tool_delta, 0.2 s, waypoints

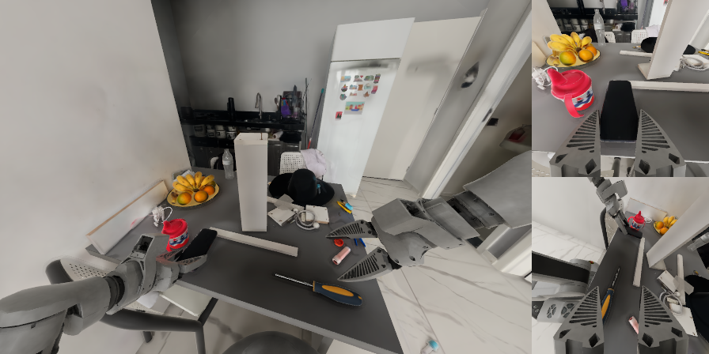R 184 356 252, -57 78 24, 1 -29 96, 90. L -252 479 337, 17 64 75, 98 1 -22, 85. Base. Camera 524, 0 46 89, 100 0 0

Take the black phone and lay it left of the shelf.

R500500500500500500501 L486500509500500499460 B500500500
